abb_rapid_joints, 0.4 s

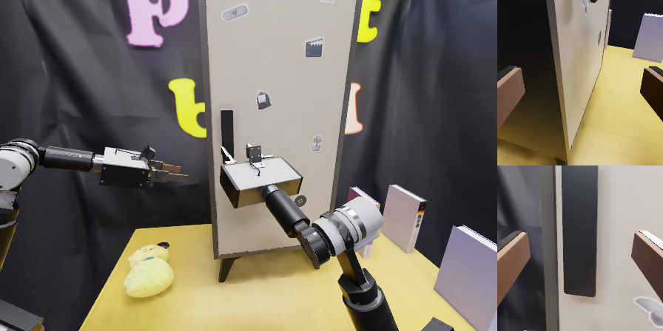R joints 155 -108 -117 -94 -8 57 21, 663 27 502, 87 42 26, 43 -90 0, 58. L joints -146 -82 114 -113 -57 80 -2, 670 174 442, 44 -84 -30, -88 -47 0, 65. Torso joints 498. Base. Camera 118 1 655, 94 0 -33, 0 -100 0
T_ROB_R: MoveAbsJ [155.4,-108.2,-117.4,-94.4,-7.6,56.5,20.9], vmax, fine, tool0;
T_ROB_R: g_MoveTo 58.3;
T_ROB_L: MoveAbsJ [-146.3,-82.5,114.1,-113.1,-57.3,80.2,-2.1], vmax, fine, tool0;
T_ROB_L: g_MoveTo 65.1;
Set_torso [497.5];
Set_base [0.0,0.0,0.0];

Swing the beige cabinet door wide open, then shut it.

Stop;
